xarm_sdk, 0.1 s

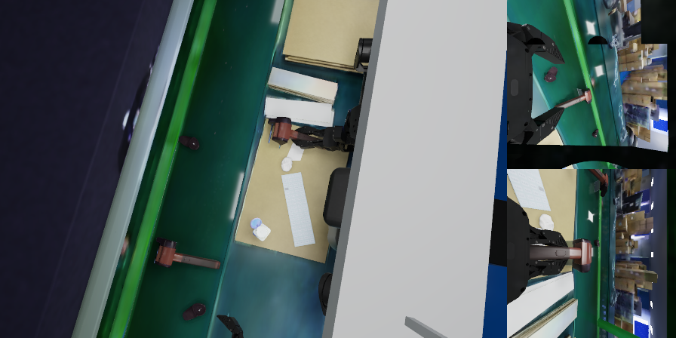R 204 -276 96, 90 1 -43, 1 -100 0, 31. L 374 454 242, 75 -31 -59, -37 -93 1, 108. Camera 297 104 1308, 4 -17 -98, -98 -22 0
right.set_servo_cartesian([204.4, -276.2, 96.4, 179.5, -64.5, 1.1])
right.set_gripper_position(242)
left.set_servo_cartesian([374.1, 454.3, 241.7, 179.0, -54.1, -21.0])
left.set_gripper_position(850)

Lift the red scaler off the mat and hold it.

right.set_servo_cartesian([205.5, -275.0, 114.6, 180.4, -65.0, 0.4])
right.set_gripper_position(0)
